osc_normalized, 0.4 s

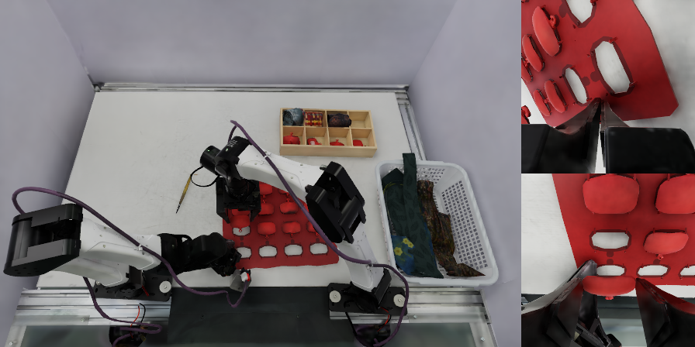R 183 39 79, -1 -1 -100, 13 -99 1, 53. L 125 60 17, 36 -60 -72, -68 36 -64, 0. Camera -184 -25 944, 51 1 -86, 5 -100 1

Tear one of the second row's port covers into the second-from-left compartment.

[0.247, -0.189, 0.051, 0.005, -0.106, -0.020, -0.01, 0.030, -0.083, 0.171, 0.023, 0.005, -0.004, 1.00]
